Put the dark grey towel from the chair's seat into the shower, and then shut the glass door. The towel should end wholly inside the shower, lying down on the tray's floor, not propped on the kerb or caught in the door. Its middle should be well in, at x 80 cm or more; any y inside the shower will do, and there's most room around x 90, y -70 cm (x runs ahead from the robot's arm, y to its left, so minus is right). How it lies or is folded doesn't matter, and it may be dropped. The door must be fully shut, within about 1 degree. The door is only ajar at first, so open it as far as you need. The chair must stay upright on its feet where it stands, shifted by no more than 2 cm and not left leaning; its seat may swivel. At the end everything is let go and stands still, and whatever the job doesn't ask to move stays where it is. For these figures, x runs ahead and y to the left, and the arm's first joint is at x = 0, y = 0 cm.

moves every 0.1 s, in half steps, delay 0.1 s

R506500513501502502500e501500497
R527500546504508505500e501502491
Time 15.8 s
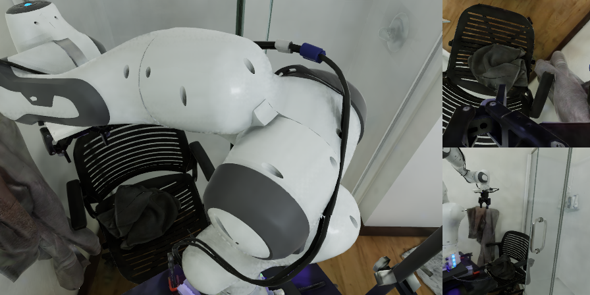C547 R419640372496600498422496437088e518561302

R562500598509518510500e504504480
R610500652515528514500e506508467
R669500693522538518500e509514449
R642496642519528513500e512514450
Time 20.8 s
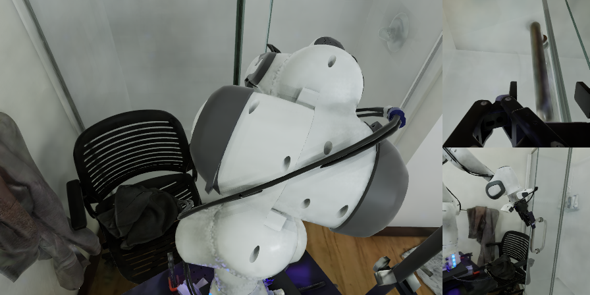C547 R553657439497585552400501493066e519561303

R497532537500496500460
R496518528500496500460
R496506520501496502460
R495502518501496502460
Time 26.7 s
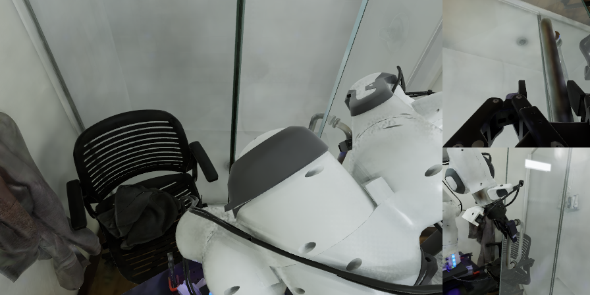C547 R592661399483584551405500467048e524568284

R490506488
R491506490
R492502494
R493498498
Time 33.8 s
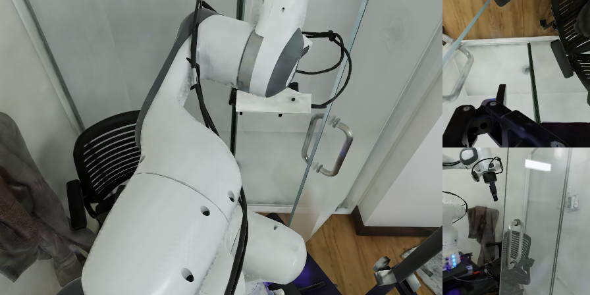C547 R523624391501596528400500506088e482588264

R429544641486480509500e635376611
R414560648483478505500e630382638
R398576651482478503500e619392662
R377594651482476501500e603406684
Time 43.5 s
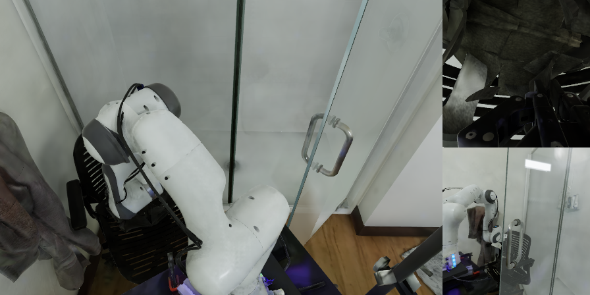C547 R406755435473589538417499444013e454609369

R538356480497492499490
R539350477497490499490
R541358477497490499490
R545358476497490497490
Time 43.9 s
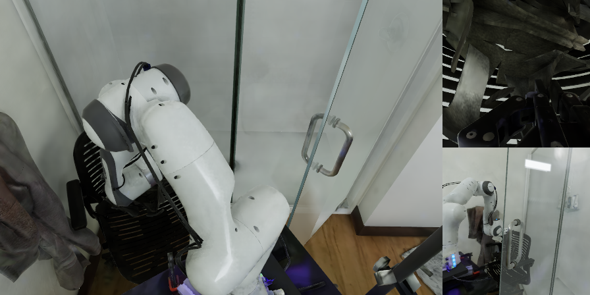C547 R408738436473588538417499444012e461595365

R540388475497490497490
R536418474499490496490
R532448473499490496490
R527470473499490496490
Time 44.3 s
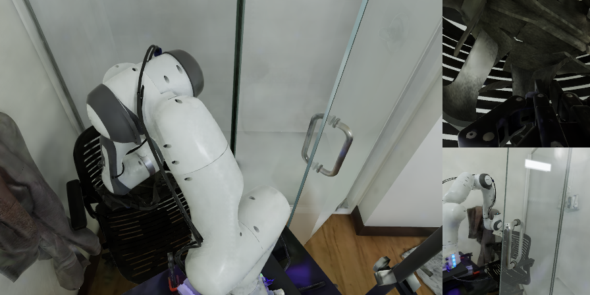C547 R410725436473589538417498444012e467585361

R524478476499490496490
R521476479499490496490
R518474484499492498490
R514470490
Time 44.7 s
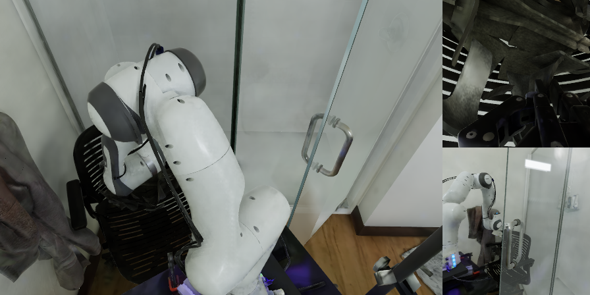C547 R412725434473589537418499442012e468583360

R506474494
R501482496
R495492497
R494502500
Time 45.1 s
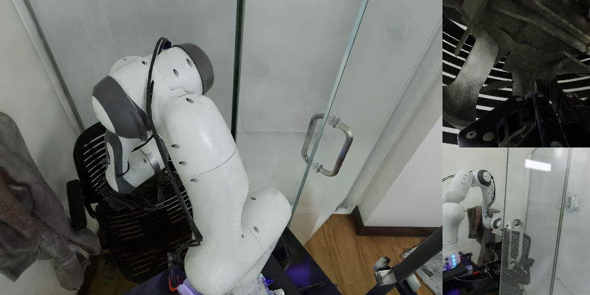C547 R414721433473589536419499441012e472580359

R494508502
R497510505
R497510505
R498510507
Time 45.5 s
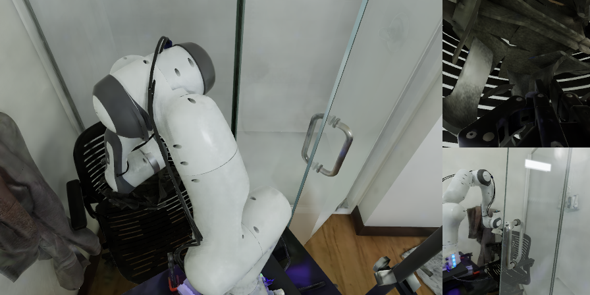C547 R414720432473589536420499441012e472579358

R497510505
R495508506
R495506506
R494504508
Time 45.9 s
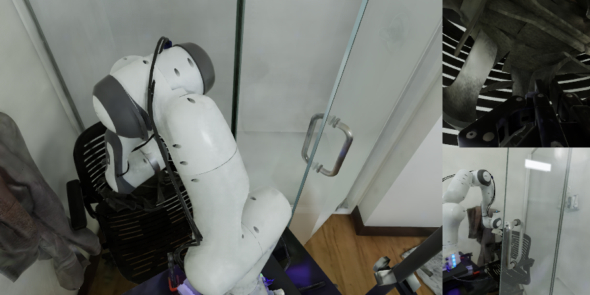C547 R414721432473590535420499441012e472580359

R492500509
R494500508
R495498506
hold
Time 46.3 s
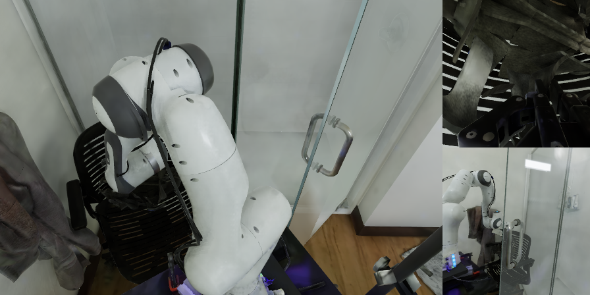C547 R414722433473589536420499441012e472580359

hold
hold
hold
hold
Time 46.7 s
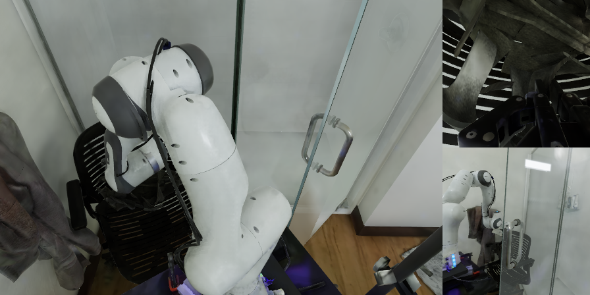C547 R413722433473589536420499441012e471581359

hold
hold
hold
hold
